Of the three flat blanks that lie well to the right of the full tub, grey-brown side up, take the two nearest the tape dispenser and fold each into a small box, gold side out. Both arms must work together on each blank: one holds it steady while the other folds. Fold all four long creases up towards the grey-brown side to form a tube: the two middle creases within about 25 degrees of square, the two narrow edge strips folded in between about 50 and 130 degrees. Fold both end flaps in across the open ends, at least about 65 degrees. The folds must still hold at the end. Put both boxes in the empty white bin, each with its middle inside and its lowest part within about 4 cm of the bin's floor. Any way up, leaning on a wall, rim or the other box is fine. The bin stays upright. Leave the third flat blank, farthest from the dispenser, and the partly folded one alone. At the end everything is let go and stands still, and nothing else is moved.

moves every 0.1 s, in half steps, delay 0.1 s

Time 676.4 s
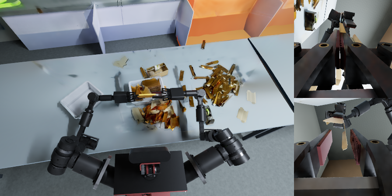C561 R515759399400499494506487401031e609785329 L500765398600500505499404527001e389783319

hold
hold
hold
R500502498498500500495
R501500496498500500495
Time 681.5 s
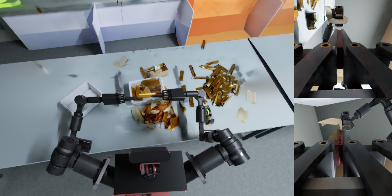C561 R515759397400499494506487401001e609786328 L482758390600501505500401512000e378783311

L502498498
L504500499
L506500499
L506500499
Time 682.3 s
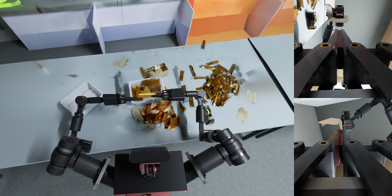C561 R515759397400499494506487401001e609786328 L483758390600501505500401512000e379784311

L504498503
L504500503
L504500503
L506498503
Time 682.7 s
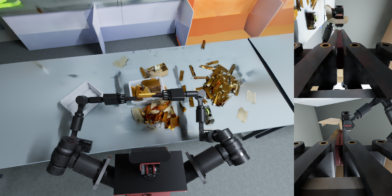C561 R515759397400499494506487401001e609786328 L484758390600501505500401512000e379784311

L504500503
hold
hold
hold
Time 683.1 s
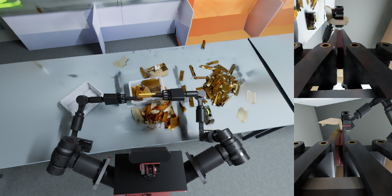C561 R515759397400499494506487401001e609786328 L485758391600501505500401512000e380784312

hold
L508498499
L516498499
L514498500
L514498500498500500500
L516498501
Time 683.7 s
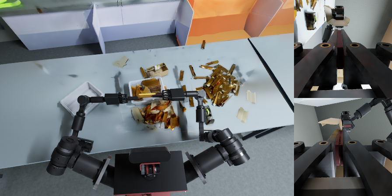C561 R515759397400499494506487401001e609786328 L487758391600501505500401513000e381784312

L510500500
L503500507
L502502513
L503502517
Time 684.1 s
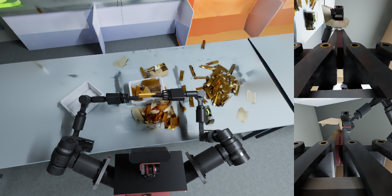C561 R515759397400499494506487401001e609786328 L489758392600501505500401513000e382783313

L503500517
L506500513
L508500512
L512500510
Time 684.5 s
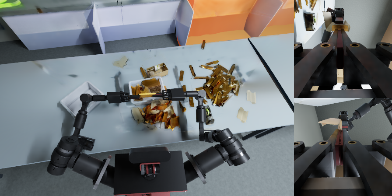C561 R515759398400499494506487401001e609786328 L491758395600501505500401514000e383783316

L515500507
L516500503
L518500503
L504500499
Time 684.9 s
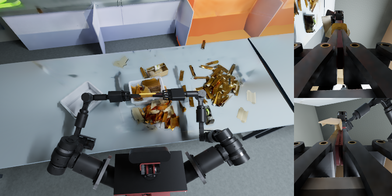C561 R516759398400499495505487401001e609786328 L493758397600501506500401513000e384783317

L491500494
R496500497 L485500493
L484498497
L484500497
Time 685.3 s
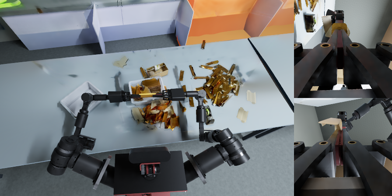C561 R516759398400499494506487401001e609786328 L491759395600501505500401514000e383783316

L482500497
L480500497
L484500497
L487498492500500500514
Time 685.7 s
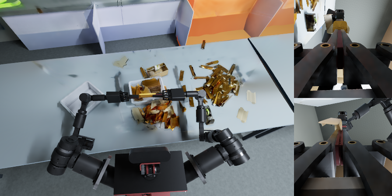C561 R516759398400499494506487401001e609786328 L488759395600501505500401514000e382783315

L488494486500500500511
L492496488500500500511
L496496487500500500521
L501494484500500500520
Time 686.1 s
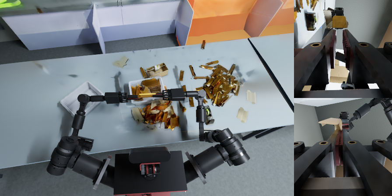C561 R516759398400499494506487401001e609786328 L486757392600501505500401513021e380783313

L501494482500500500514
L500498486
L509500495500500500513
L516500499500500500513
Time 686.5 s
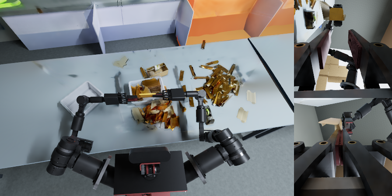C561 R516759398400499494506487401001e609786328 L487757390600501505500401513035e380784312

L518498499500500500510
L518498499
L520498500
L520498500
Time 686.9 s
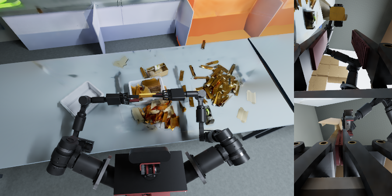C561 R516759398400499494506487401001e609786328 L491757390600501505500401514040e382784312

L520500500
L518500499
L514498498
L516498501500500498509
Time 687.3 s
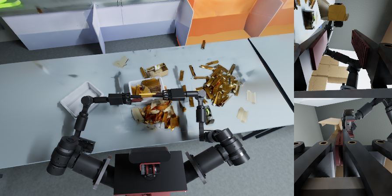C561 R516759398400499494506487401001e609786328 L494757390600501505500401514040e384784313

L518500501500500498509
L520500501500500500506
L520500501
L520500501
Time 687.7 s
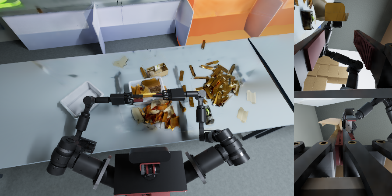C561 R516759398400499494506487401001e609786328 L499756390600500505500401513047e386784313

L518500501
L516498501
L514500500
L514500500
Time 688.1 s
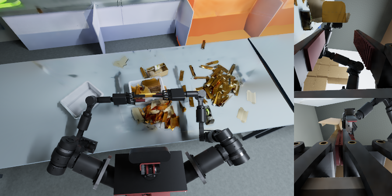C561 R516759398400499494506487401001e609786328 L502756390600500505500401513047e388784314

L510500502
L508500501
L508500503e493496505
L510500504e493496507
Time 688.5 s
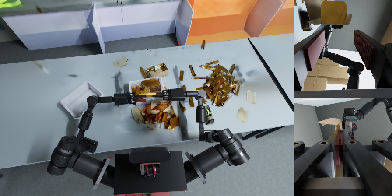C561 R516759398400499494506487401001e609786328 L504757390600500505500401513047e388784315

L508500503
L506500501
L506500501
L506500501
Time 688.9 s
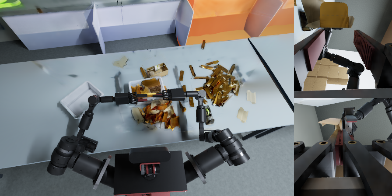C561 R516759398400499494506487401001e609786328 L505757391600500505500401513047e388784316

L506500503
L506500503
L504498501
L504500501
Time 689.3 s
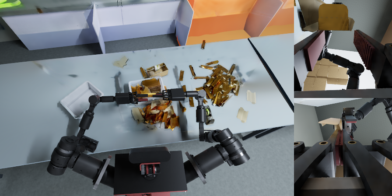C561 R516759398400499494506487401001e609786328 L506756391600500505500401513047e389784316

L506500501
L506500501e491496505
L504500501e489496504
L504500503
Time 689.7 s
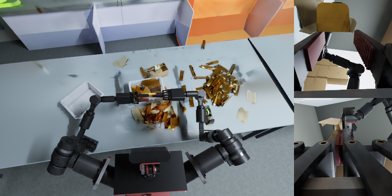C561 R516759398400499494506487401001e609786328 L507756392600500505500401513047e389783317

L504500503
L504500501
L504500501
hold
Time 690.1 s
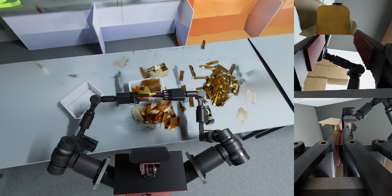C561 R516759398400499494506487401001e609786328 L508757392600500505500401513047e388783317

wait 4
L501500504
L503502507
L503502507
L503502505
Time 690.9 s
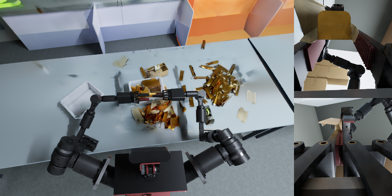C561 R516759398400499494506487401001e609786328 L508757393600501505500401513047e389783318

L501500504
L501500506
L499500506
L499500504
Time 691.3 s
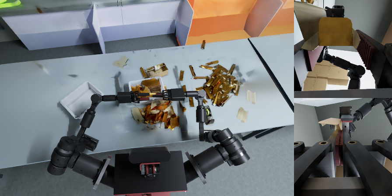C561 R516759398400499494506487401001e609786328 L509757394600501505500401513047e389782319

L501500504
L501502504
L499500504
L499500504
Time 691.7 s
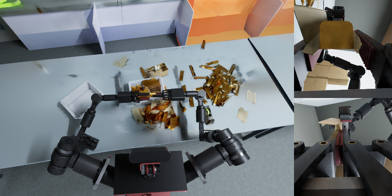C561 R516759398400499494506487401001e609786328 L509758395600501505500401513047e390782320

L499500504
L499500506
L499500506
L499500506
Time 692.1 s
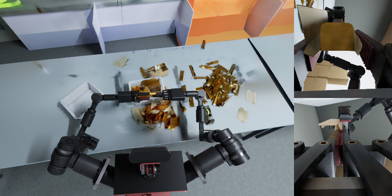C561 R516759398400499495506487401001e609786328 L509758395600501505500401513047e390782320

hold
hold
hold
hold
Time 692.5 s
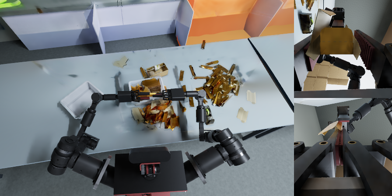C561 R516759398400499494506487401001e609786328 L509758396600501505500401513047e390782320

hold
L496504499500500500492
L492506499500500502492
L492504499500500502487
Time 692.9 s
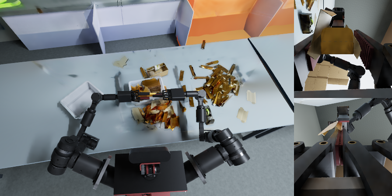C561 R516758398400499494506487401001e609786328 L508758396600501505501401513037e390782320

L492504499500500500493
L496502499500500500491
L498500502500500500495
L498500500500500500492
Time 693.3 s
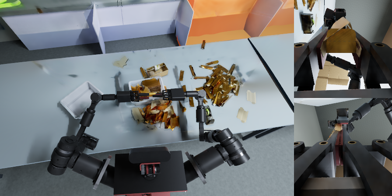C561 R516759398400499494506487401001e609786328 L508759396600501505501401513028e389782320

L498500500500500500495
hold
hold
R503498496500500502514
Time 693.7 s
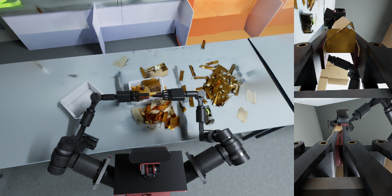C561 R515759398400499494506487401001e609786328 L507758396600501505500401513026e389782320

R507498493500500500507 L500500500500500500506
R515500495500500500506
R520500500
R524500502
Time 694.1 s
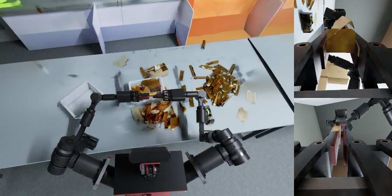C561 R517758396400499493507487401006e610786327 L508758395600501504500401513026e389782320

R526500503
R524500502
R522502500
R526502503
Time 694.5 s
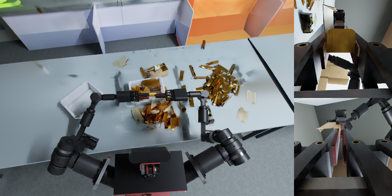C561 R523758397400499494506487401006e613786328 L507758396600501505500401513026e389782320

R528502505
R521502508508500499500
R517504509516500501500
R508504510524500502505
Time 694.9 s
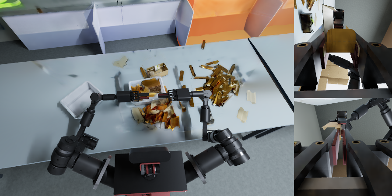C561 R527759398400499494506496400006e614786329 L507758396600501505500401513026e389782320

R503504509532500502505
R501504508534500502508
R499504508534500502506
R498506510536500502509
